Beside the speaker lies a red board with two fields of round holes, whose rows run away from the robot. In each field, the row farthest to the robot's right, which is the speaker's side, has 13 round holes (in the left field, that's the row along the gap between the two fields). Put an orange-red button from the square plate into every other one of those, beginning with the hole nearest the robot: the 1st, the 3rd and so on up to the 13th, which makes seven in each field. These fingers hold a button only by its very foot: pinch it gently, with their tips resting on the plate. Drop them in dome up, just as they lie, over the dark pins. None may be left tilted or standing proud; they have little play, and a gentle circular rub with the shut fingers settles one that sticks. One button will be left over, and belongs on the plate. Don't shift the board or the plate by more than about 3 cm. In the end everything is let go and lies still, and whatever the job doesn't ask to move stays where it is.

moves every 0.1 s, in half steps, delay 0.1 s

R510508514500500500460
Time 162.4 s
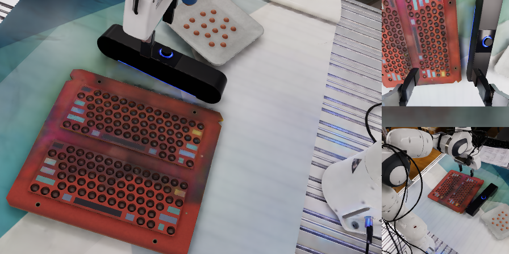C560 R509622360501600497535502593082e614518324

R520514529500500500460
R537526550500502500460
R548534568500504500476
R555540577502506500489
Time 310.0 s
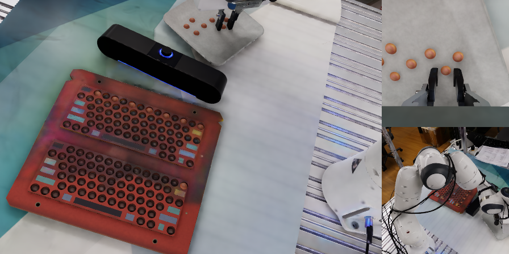C560 R556681430500600500595500531023e590536358

R499504506
R499504504
R500502502498500500487
R501502496498500500487
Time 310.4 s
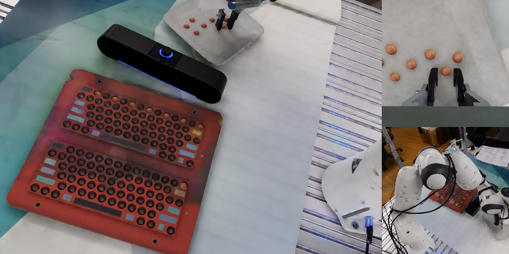C560 R556681430500600500595500531017e590536358

R499502496498500500494
R499502494
R499502494
R499502494
R499502494498500500506
R499502494
R499502494
R499502494
R497474491
R498446490
R493420479
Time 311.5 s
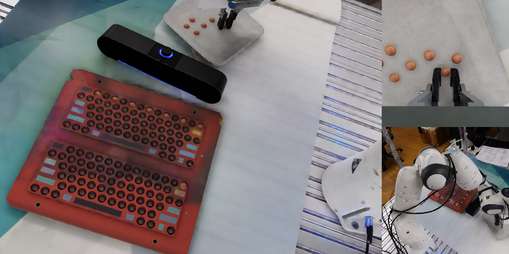C560 R556681431500600501595500531014e591535357

R493396467
R492386446
R493388426
R495406404
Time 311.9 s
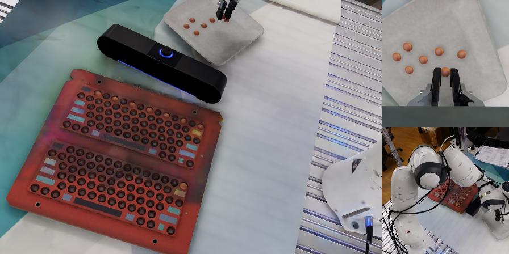C560 R552669429498600501595501533014e595530352

R497422390
R498442382
R498454380499502496500
R499466378
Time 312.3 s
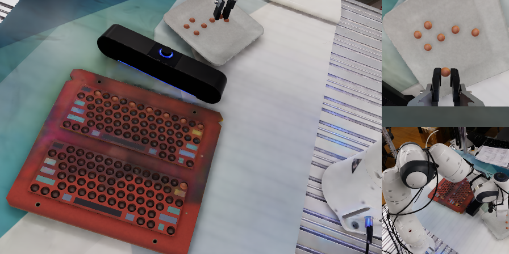C560 R548662416499600501594501533014e601524343

R496474380
R494478382
R492480383
R489480387500502498500
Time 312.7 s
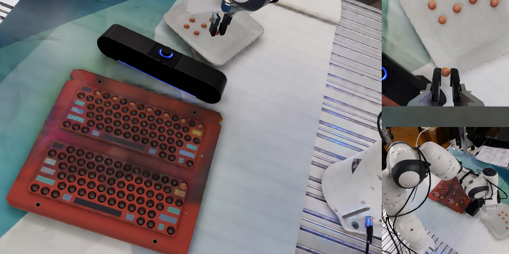C560 R545661401500600499594500533014e605521338

R489480389
R489480391
R491482391504500501500
R491482391
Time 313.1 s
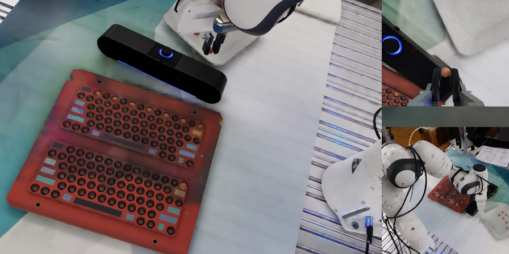C560 R540660386501600498594500534014e608520333

R491482391
R490482393
R490482395
R492484398
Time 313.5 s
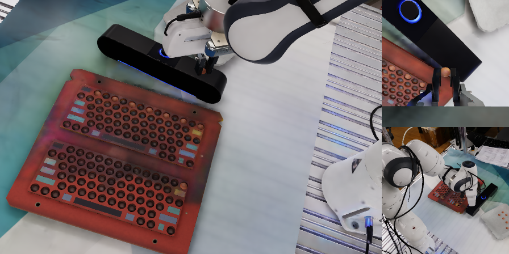C560 R536660371500600498594500535014e610519329

R492484398
R491484399
R491484399
R491484401
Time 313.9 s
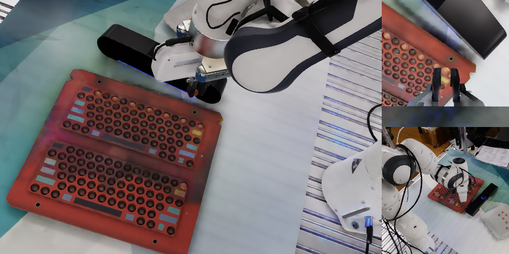C560 R532660356501600498594500535014e610518326

R491484401504502501500
R491486401
R491488401
R491492403
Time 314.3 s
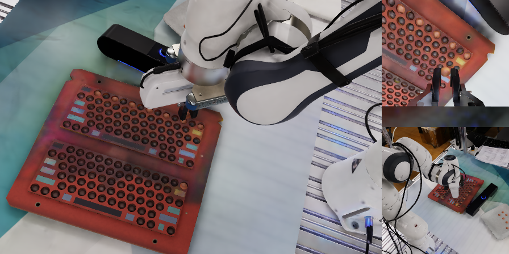C560 R528660342501600499593500536014e610518323

R489496403
R488508407
R486520409
R488540421
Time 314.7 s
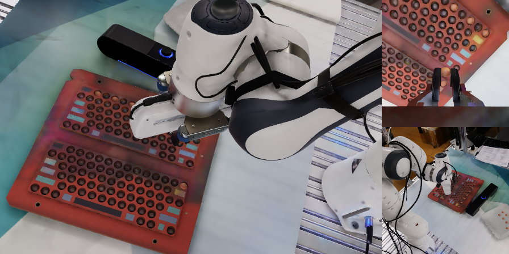C560 R525661327500600500593500536014e608519321

R488550433
R489548454
R490546472
R492542485
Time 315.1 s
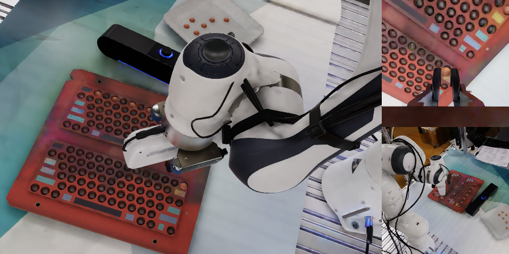C560 R523668319500600498593501535014e601521320

R495536491
R497532491
R497524491
R497520491
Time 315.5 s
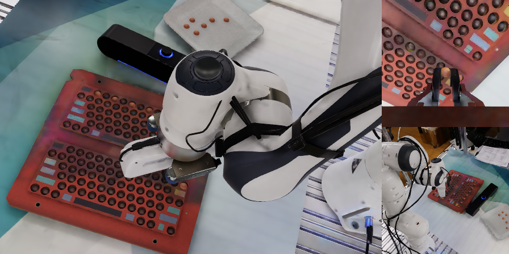C560 R523674317500600498594500535014e595523321

R499510494
R498506498
R500504500
R496504501
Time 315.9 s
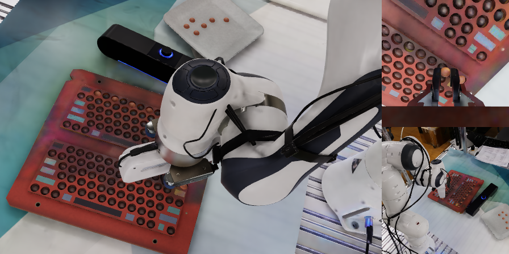C560 R522676317500600498594500535014e592524321

R492504501
R492504501
R494500501
R498498502
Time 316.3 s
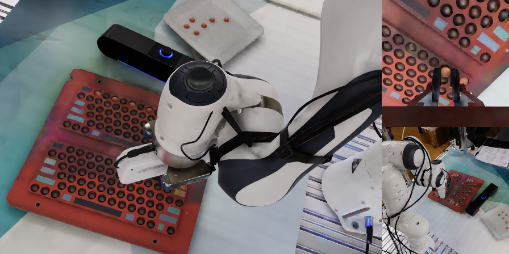C560 R521677316500600498594501535014e591525321

R499496504
R501496504
R501496504
R502496502
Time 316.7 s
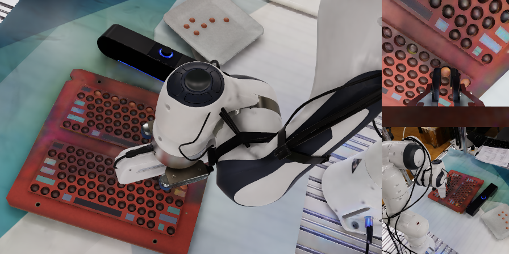C560 R521677317500600499594500535014e590525321

R502496500
R502496500
R502496500
R502496502
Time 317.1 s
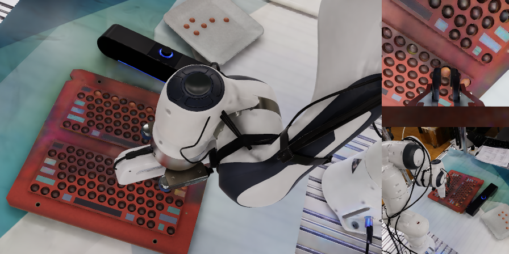C560 R521677316500600500594500534014e590525321

R504496503
R504496501
R504496501
R504496501
R504496501
R504496501
R504498501
R504498501
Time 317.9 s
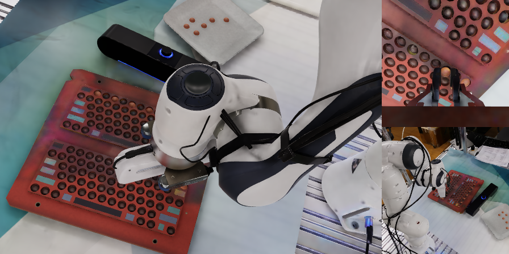C560 R521677317500600500594500534014e590525321

hold
hold
hold
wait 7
R498500500
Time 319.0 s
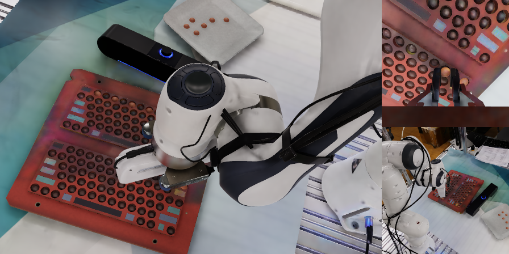C560 R521677317500600500594500534014e591525321

hold
hold
hold
hold
hold
R496500499
R496500499
R496500499
R496500499
R496500499
R496500501
R496500501
R496500501
R496500499
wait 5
R500502500500498500514
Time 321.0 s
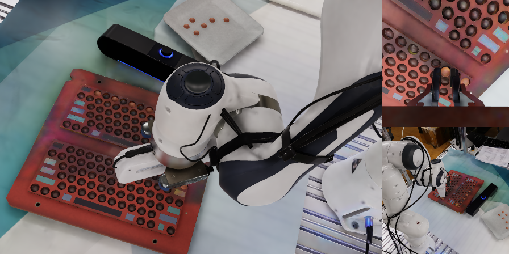C560 R521676317500600500594500534014e591525321

R502500498500498500510
R500500500
R500498500
R501468506
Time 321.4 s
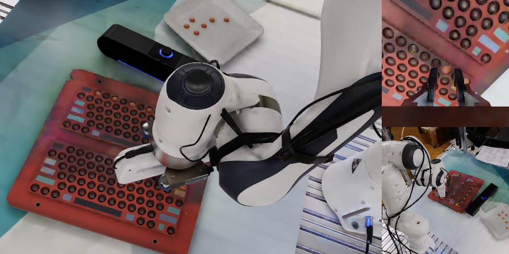C560 R521676317500600500594500535024e592524321

R502440512
R508418530
R514406543500502500500
R521414560500504500500
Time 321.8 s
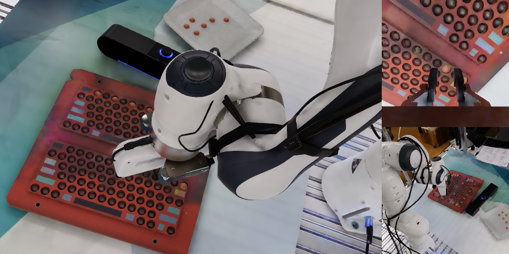C560 R520669320500600500594500535024e597522321

R529430573
R535450584498506500500
R539468591498506500500
R538480593498506498500
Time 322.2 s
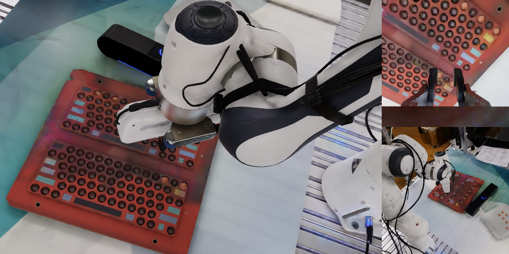C560 R521660332500600500594500533024e606519322

R539490591
R537494591498506500500
R535496590
R533498590500506500500
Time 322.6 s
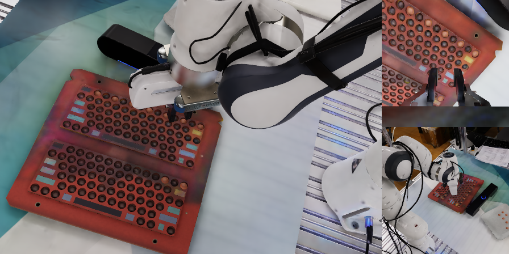C560 R525659347500600500595500531024e609519324

R533496590
R529496589500504500500
R526498591500504500500
R522498594
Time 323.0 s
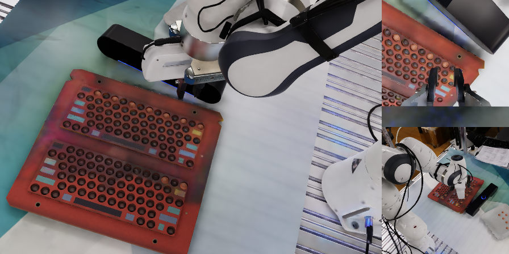C560 R529658361500600500596500528024e610519327

R520498596500504500500
R519502598500504498500
R517504598498506498500
R517508598499506496500
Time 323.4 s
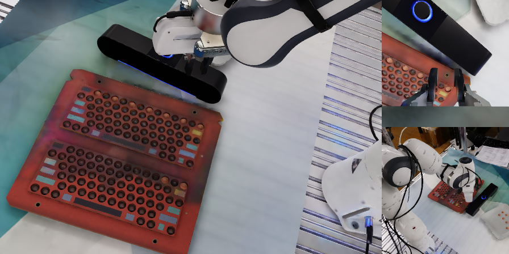C560 R533657375499600501597501526024e610519330

R515508599498506498500
R515510599
R515510597498504498500
R515510597498504498500
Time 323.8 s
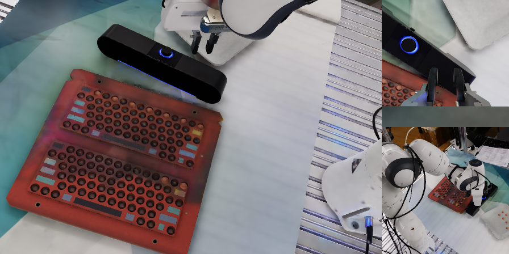C560 R536657390499600501597501524024e607520334

R515510597496506497500
R515512599496506497500
R515512601499506496500
R515520601
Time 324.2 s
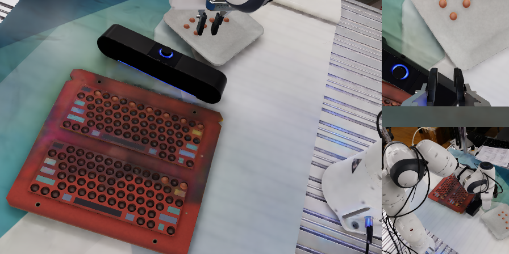C560 R539657404499600501598501521024e604522338

R513526599
R512540595496504497500
R512552593
R510568580
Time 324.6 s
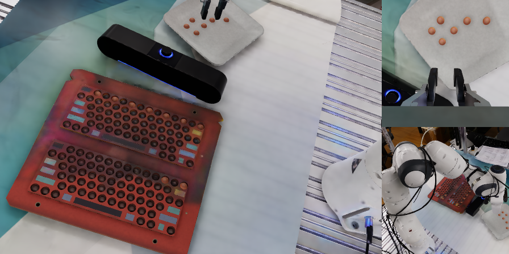C560 R542660417499600501598501519024e599525344

R508576568
R502570551
R496566538
R494558527
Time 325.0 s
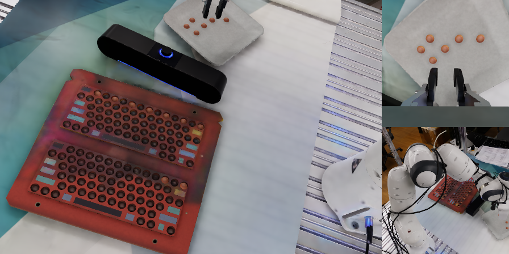C560 R544669425501600498598499519024e594530351

R493552521
R493546517
R493540517
R494534515
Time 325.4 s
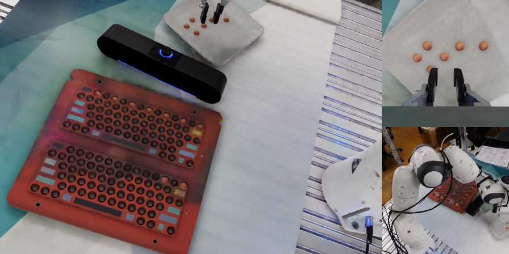C560 R544674426501600498598499519024e590534354

R494526515
R496522514
R496520512
R494522515
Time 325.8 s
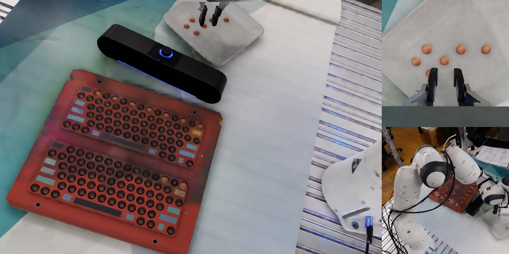C560 R544676426501600498598499519024e589535355

R489522519
R489520519
R491518517
R494516513
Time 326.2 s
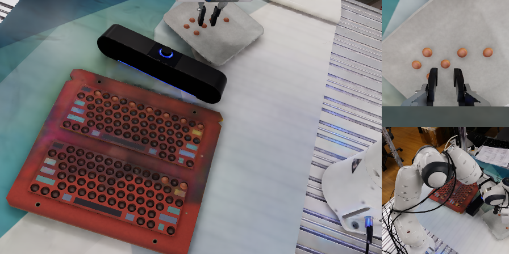C560 R543678427501600498598499519024e588536356

R496514510
R497512508
R499508504
R500504502
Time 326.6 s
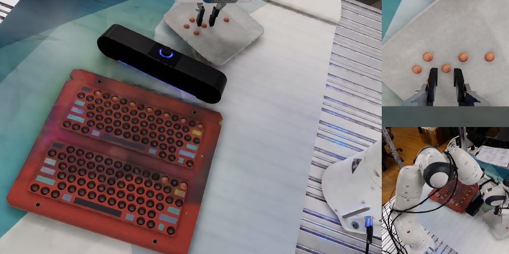C560 R542679429501600499598500519024e587537357

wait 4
R500500498
R500504498
R500506498
R502510498
R503512496
R503514496
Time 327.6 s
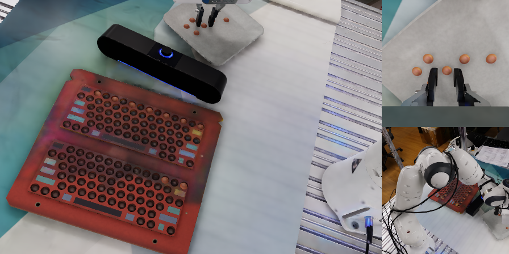C560 R542680429500600500598500519024e587538358

R503512496
R502508498
R502506498
R502504498
